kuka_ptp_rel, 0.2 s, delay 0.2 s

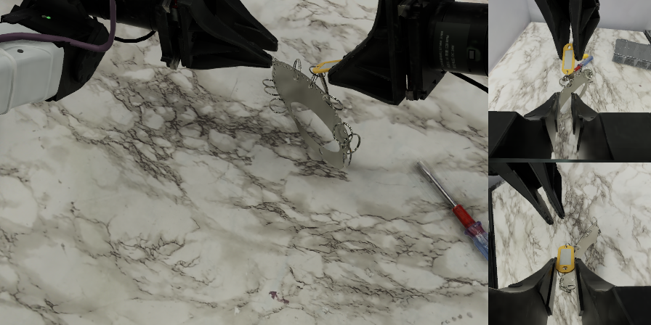R joints 23 147 162 -64 -53 -19, 473 23 222, 7 89 -45, 90 -25 -36, 21. L joints -4 120 79 49 80 -11, 467 107 210, 11 -99 1, -99 -11 5, 12. Camera 134 -4 755, 36 14 -92, 37 -93 0

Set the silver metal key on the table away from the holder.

R: PTP_REL {A1 -0.01, A2 0.08, A3 0.19, A4 -0.06, A5 0.02, A6 -0.01}
R: GRIP(0.0)
L: PTP_REL {A1 -0.06, A2 0.17, A3 0.23, A4 0.32, A5 0.43, A6 0.17}
L: GRIP(12.0)
